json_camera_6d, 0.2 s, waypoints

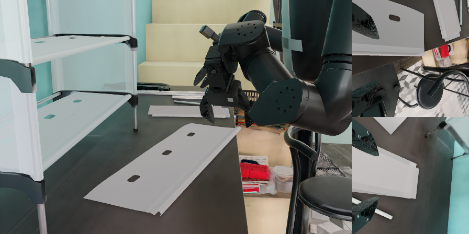R 81 -114 1509, -61 79 0, -22 -17 96, 92. L 156 26 1096, 22 65 72, 92 11 -38, 92. Camera 377, 1 -96 -26
{"right": {"position": [0.081, -0.114, 1.509], "rotation": [-0.761, -0.586, -0.279, -0.223, -0.168, 0.960], "gripper": 0.092}, "left": {"position": [0.156, 0.026, 1.096], "rotation": [0.331, -0.749, 0.574, 0.917, 0.112, -0.383], "gripper": 0.092}}

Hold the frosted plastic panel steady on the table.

{"right": {"position": [0.088, -0.101, 1.580], "rotation": [-0.866, -0.447, -0.222, -0.149, -0.194, 0.970], "gripper": 0.092}, "left": {"position": [0.156, 0.026, 1.096], "rotation": [0.332, -0.749, 0.574, 0.917, 0.113, -0.383], "gripper": 0.092}}
